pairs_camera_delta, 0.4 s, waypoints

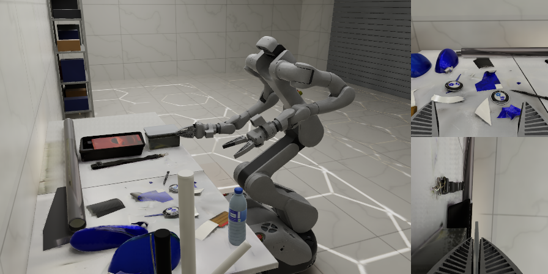R -165 -25 2199, -94 10 -34, 3 -93 -37, 9. L 114 65 1681, -87 46 -18, -35 -31 88, 119. Camera 831, 0 -94 -34

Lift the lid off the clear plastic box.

R: position x=+92 y=+46 z=-118 rotation rx=+0.1 ry=-5.7 rz=-1.4 grip=-9
